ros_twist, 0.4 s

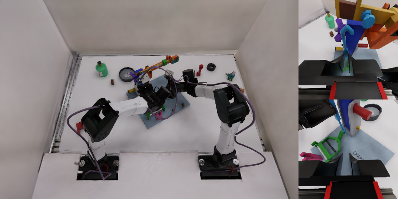R 381 -34 70, 14 91 -39, 97 -20 -13, 20. L 375 86 139, 86 45 -23, 49 -87 12, 14. Camera -169 41 950, 50 1 -87, -1 -100 -1

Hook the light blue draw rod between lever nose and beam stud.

right_twist: {linear: {x: 0.000, y: 0.000, z: 0.000}, angular: {x: 0.00, y: 0.00, z: 0.00}}
right_gripper: {position: 0.020}
left_twist: {linear: {x: -0.003, y: 0.002, z: 0.014}, angular: {x: -0.01, y: 0.01, z: 0.02}}
left_gripper: {position: 0.000}
